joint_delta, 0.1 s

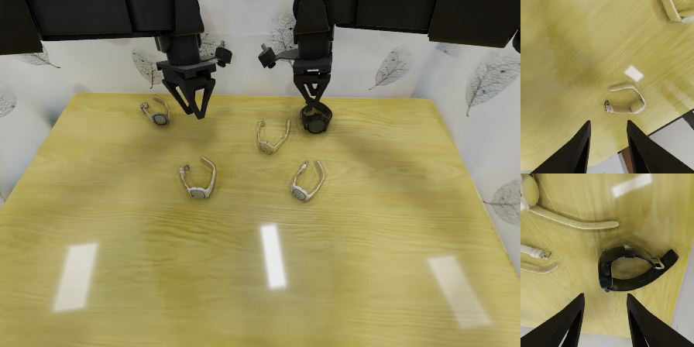R joints -86 15 105 -60 -95 32 89, 617 -90 94, -20 -17 -97, 96 -24 -15, 42. L joints 89 -29 -109 76 111 0 -87, 569 160 101, -40 -2 -92, -61 -74 28, 36. Torso joints 120. Base. Camera 219 24 443, 51 1 -86, 0 -100 -1

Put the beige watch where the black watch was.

R500500500500503506495501 L500500500500500500500501
